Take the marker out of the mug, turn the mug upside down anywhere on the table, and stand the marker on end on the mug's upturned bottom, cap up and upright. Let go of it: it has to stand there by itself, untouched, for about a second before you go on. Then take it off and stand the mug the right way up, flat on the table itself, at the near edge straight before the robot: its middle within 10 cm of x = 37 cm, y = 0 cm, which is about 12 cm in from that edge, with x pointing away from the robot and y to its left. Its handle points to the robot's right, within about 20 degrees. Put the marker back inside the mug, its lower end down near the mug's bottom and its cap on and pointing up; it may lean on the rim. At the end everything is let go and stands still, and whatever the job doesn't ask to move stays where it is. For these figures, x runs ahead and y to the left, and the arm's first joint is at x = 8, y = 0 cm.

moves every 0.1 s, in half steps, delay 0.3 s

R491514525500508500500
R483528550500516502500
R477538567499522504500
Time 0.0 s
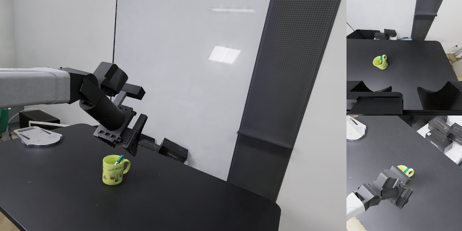C517 R475572390538566565587499450074

R480550574497528506491
R489546571497534504491
R493536570502536500500
R493534572504536499494
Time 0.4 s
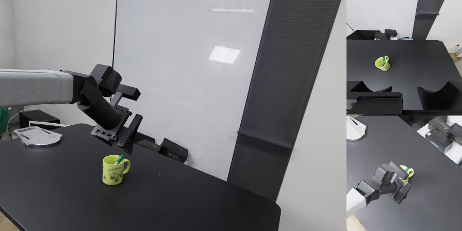C517 R470577399539568562585500447067

R491536571504538499491
R489538571502536500500
R487540571502536500494
R487542569502536500491
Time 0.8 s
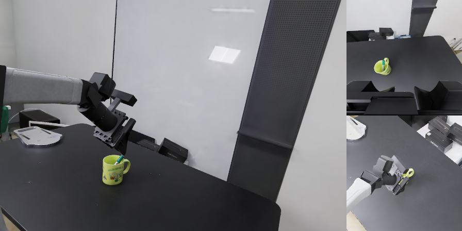C517 R466583411547568556577500436056

R486544564500534502500
R484548562498534502493
R481554557494534501491
R480556551492534500500
